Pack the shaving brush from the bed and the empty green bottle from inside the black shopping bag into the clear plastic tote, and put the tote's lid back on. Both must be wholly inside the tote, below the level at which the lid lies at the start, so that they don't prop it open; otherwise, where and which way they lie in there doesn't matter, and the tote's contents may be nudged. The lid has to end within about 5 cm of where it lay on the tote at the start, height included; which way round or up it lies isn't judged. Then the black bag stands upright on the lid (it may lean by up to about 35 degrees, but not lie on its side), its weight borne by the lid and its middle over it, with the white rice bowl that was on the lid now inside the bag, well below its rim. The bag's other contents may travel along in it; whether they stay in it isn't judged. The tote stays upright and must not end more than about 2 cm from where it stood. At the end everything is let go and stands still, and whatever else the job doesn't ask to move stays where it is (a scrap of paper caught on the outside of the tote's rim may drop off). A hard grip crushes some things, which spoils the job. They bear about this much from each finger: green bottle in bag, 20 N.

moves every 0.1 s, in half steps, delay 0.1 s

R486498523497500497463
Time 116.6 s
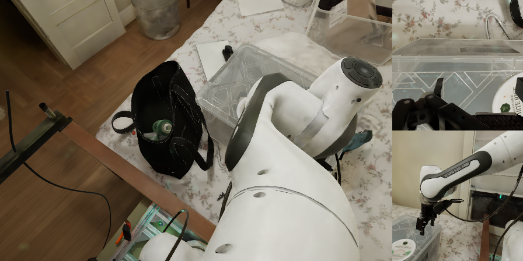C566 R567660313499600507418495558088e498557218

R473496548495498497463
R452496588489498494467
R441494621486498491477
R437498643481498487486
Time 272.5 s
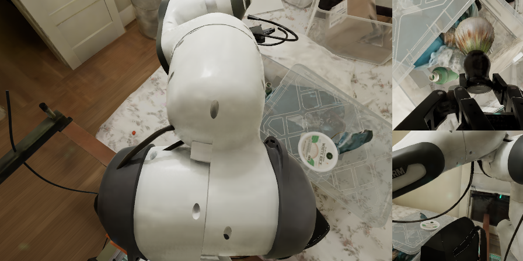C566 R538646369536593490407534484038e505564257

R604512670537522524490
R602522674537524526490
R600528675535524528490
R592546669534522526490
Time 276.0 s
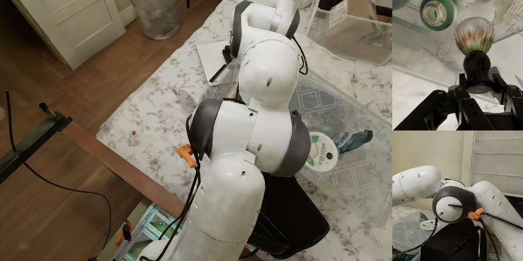C566 R569680414505598519403500524038e526597289

R493604504500504506490
R493590504500504506490
R494576505501504504490
R492566507
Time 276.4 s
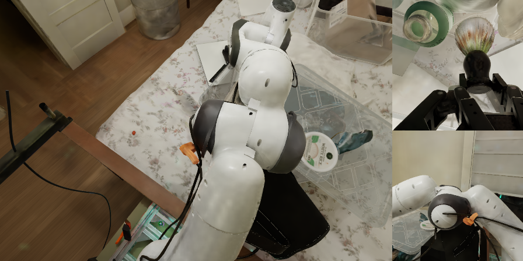C566 R568696414502598517403498526038e527603292

R494562508503504503490
R494562508
R494564508500504503490
R494564508
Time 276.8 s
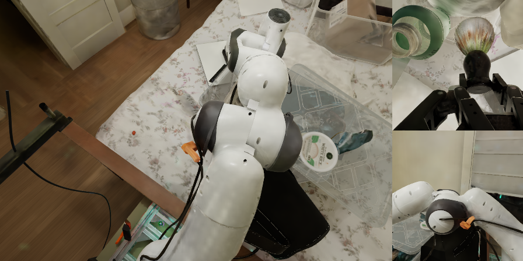C566 R567705414501599517404496527038e528607294

R495562510500504503490
R496558514
R499540517
R499528517
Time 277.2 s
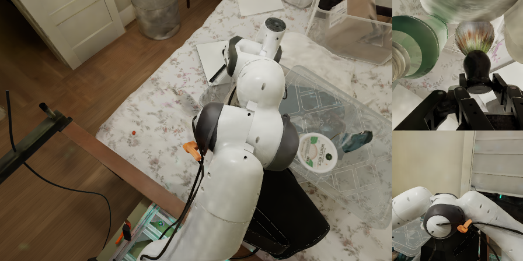C566 R566713413500599515404495528038e528610295

R500516516
R500512516
R499510514
R499510514
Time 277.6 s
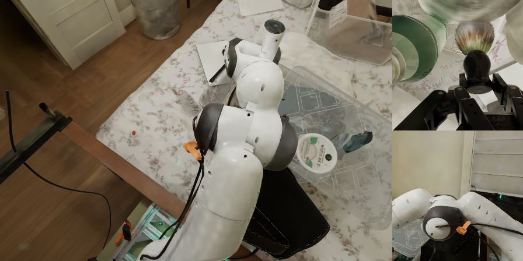C566 R566715413500599515404495528038e528612296

R499508511
R501504507
R501500504
R501496502
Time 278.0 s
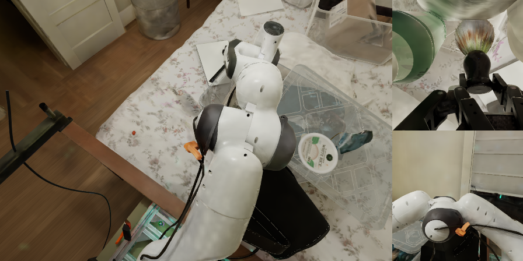C566 R566717415500599517404495529038e529614297

R500496500
hold
hold
hold
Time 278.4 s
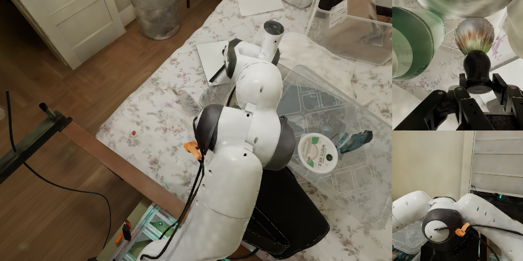C566 R566716416500599517404495529038e528614297

hold
R502500496
R502500496
R502500496
R500500497498500501514
R502500496498500501513
R500500497498500501513
R500500497498500501506
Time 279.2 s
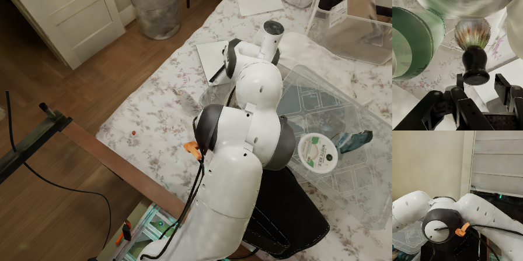C566 R566716416500599517404495529047e528614297

hold
R502500496
hold
hold
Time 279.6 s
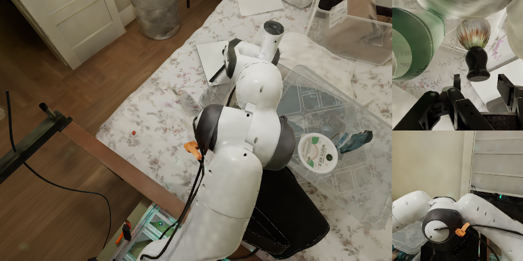C566 R566716415499599517404495529050e528614297

hold
hold
hold
R500474500
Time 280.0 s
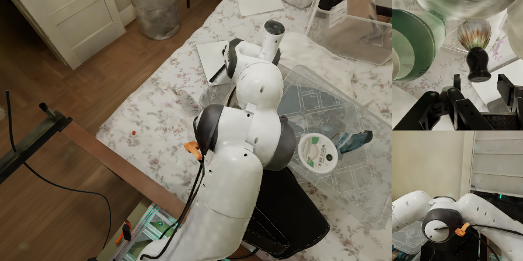C566 R566716415499599516405494529050e529614297

R504450499
R506422498
R508400493
R509386489
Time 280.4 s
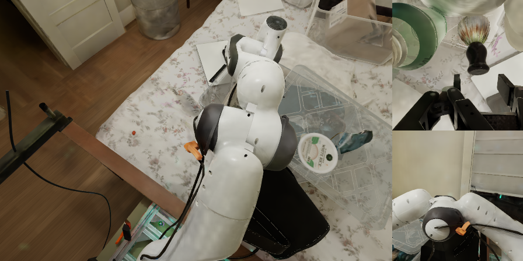C566 R567712416499599517405494529050e529613296

R508380488
R507376486
R507374486
R505370482
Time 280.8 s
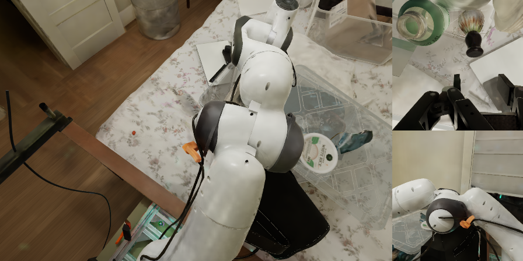C566 R568693416499599517405494529050e528605293

R504368478499500498500
R495370451492502494500
R485374425487506488500
R472394386477512477500
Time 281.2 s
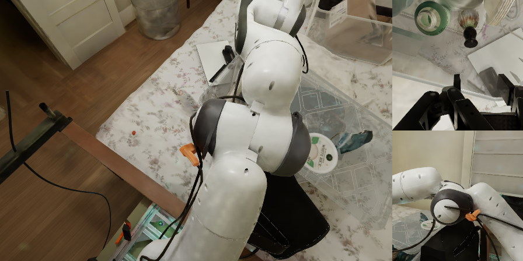C566 R569673413500599516405495530050e526597289

R463412352471518470500
R451434322464522462500
R448448304462524459500
R448464298459526453500
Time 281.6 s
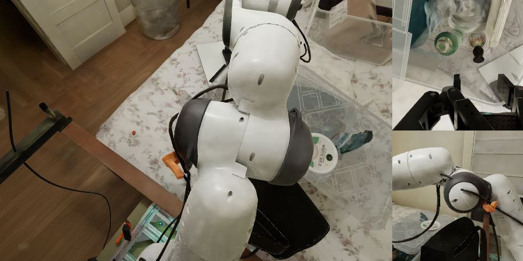C566 R564659397512599502408511537050e519584282

R451476301461526449500
R459492323462526448500
R465504345465524445500
R480524377467524444500
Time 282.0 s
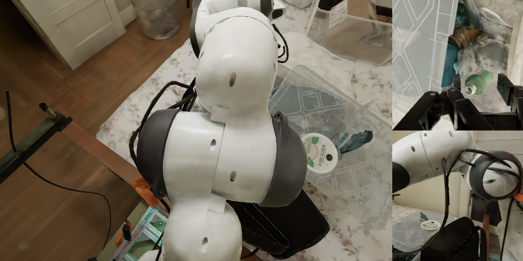C566 R556654373533592478419539543050e509573272

R491536404467522441500
R513558427471520443500
R531574444472516444500
R545576458482510458500
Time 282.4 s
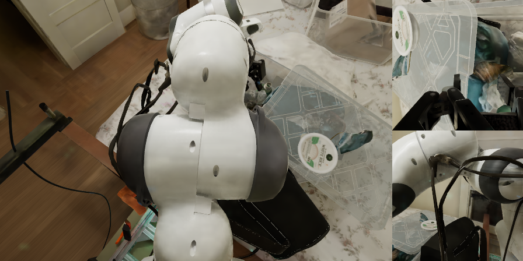C566 R553659358550575457438566543050e504573273

R553570464488506471500
R541542477494500481500
R529518488501498489500
R514504498503494492500
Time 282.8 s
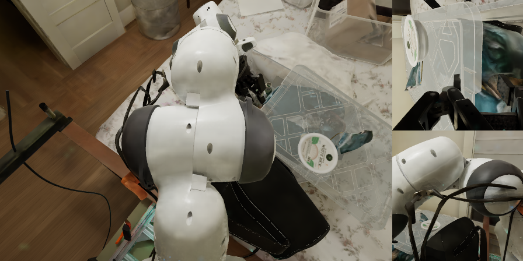C566 R558668353556564448450576541050e503578279

R507500502503494495500
R507500502503492495500
R507500502503492495500
R504502502503494497500
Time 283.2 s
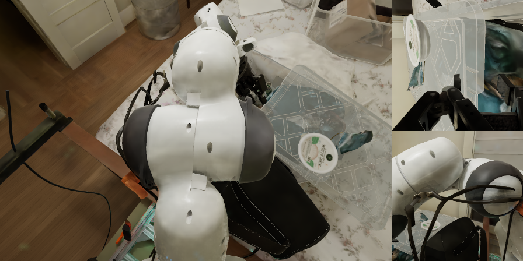C566 R559669352557563448451577541050e503578279

R500504500504494499500
hold
hold
R499498496
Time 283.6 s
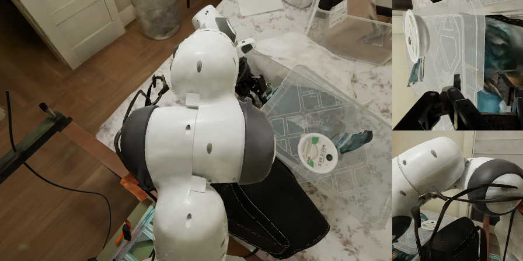C566 R560669353560563451452578541050e503577278

hold
hold
hold
hold
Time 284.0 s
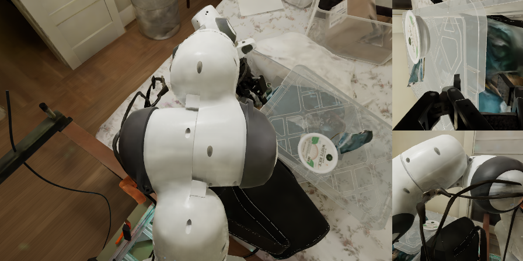C566 R559669352560564451451577541050e503576277

hold
R510510496
R521520487
R531528481497502500500
R539532474
R539530474
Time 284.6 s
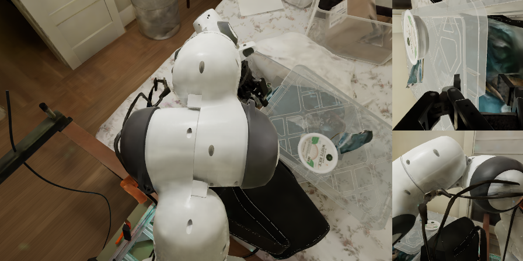C566 R561671350560563451451577540050e503576277

R536530477
R524520485
R515510492
R509502498
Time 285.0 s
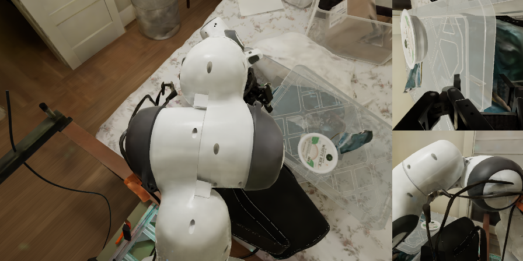C566 R565675347560563450451578540050e505576277

R506500500
R506498500
R507498499
R507498499
R506498500
hold
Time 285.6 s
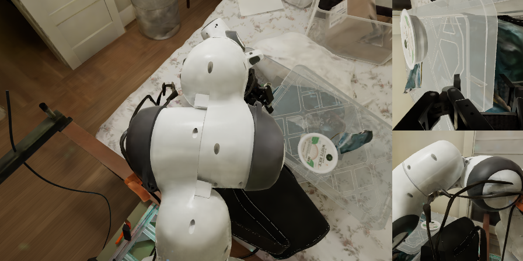C566 R566675347560563450452578540050e505576277

hold
R498500501500498500460
R498500501500498500460
R498500501500498500460
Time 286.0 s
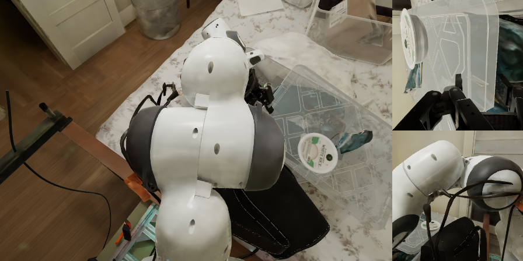C566 R567675347560563450452578540042e505576276

R499500498500500500463
R499500498500500500473
R497500497500500500479
R496500498500500500479
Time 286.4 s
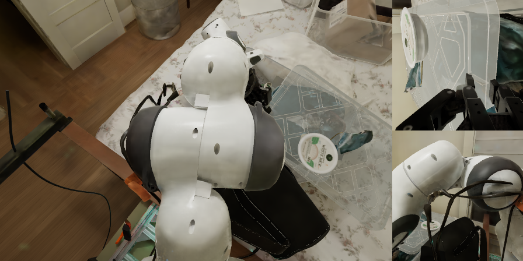C566 R567675347560563451452578540021e505576277

R496500498500500500480
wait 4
R476498515
R455494531
R421492556
R394492579501500502490
R374498599503500503490
R367508612504500507490
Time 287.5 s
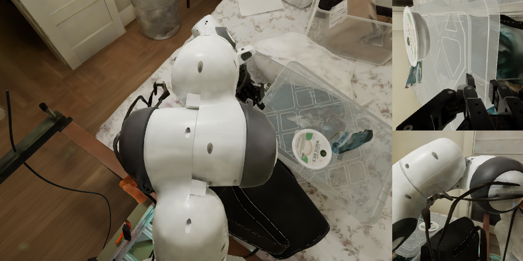C566 R561673350562562452451579538020e503576277

R368516616504500507490
R372520618505500509490
R374522621505502509490
R374522621505502509490
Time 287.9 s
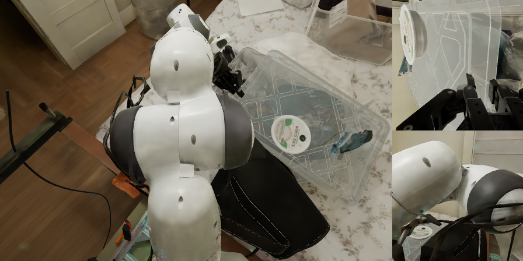C566 R543672362564562455450578537020e497582283

R382524614505502512490
R391524606505500512490
R409524590502502511490
R424522580502502511490
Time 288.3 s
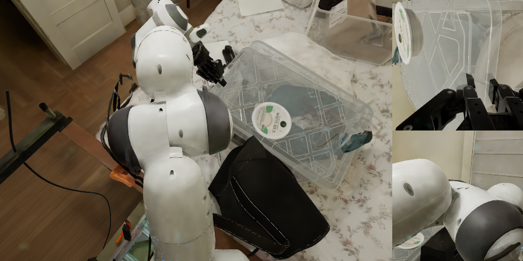C566 R527672375565563458449577537021e491593291

R446520560501502513490
R464520544501502513490
R475526532501502513490
R480532526502502514490
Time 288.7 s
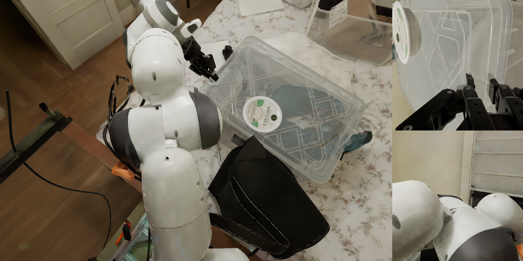C566 R521673381565563458449577538021e488601295

R480538523503500516490
R480542523503500516490
R480540523503500516490
R482538521503500516490
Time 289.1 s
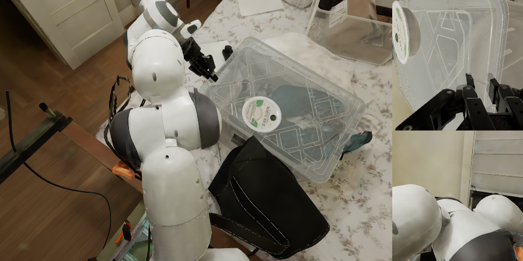C566 R521674381565563458449577538022e488603296

R482534521503502516490
R482530521503502516490
R483528523505502514490
R483528523505502514490
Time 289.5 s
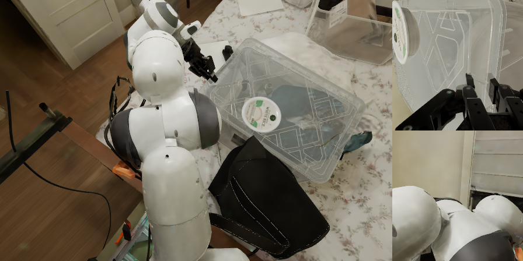C566 R521675381565563458449577537022e488603296

R484524522503500513490
R487514519504500510490
R490504516502500506490
R494498511
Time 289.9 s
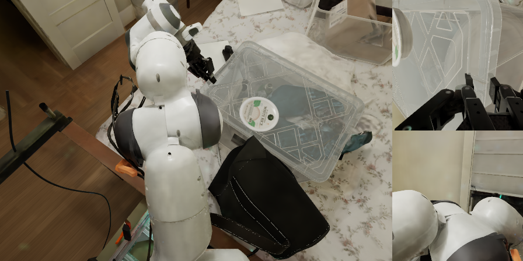C566 R519679383560567457445574539024e489605297

R495494510
R495492507
R494492505
R495490504
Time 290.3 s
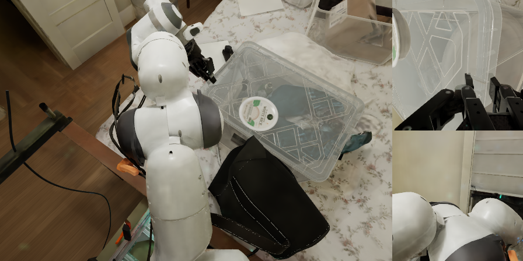C566 R519680384559568457444573540024e489606298

R494490502
R494490502
R494490502
R494490502
R494490502
R494490502502496499521
R494490502502496499521
R494490502502496499521
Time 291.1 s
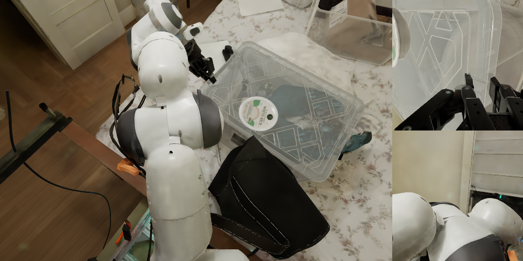C566 R519680384559569458443572540028e489606298

R505484493498498494512
R517486485495500491500
R520488483493502492500
R520490483493502492500
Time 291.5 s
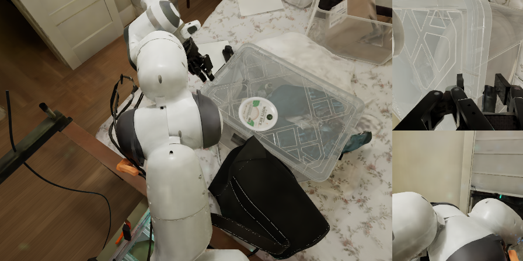C566 R516680386558572461441570541044e489606298

R518490484493500492500
R514492488496500493500
R506496492498498494500
R502498493
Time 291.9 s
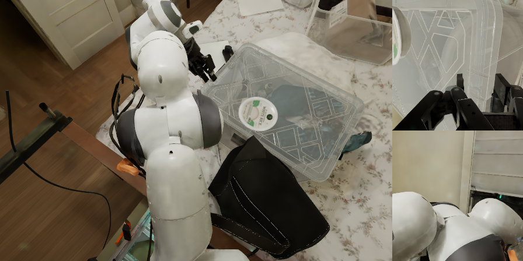C566 R518679385559569459443572540044e489606298

R499498496
R489484502
R480470510
R473450518
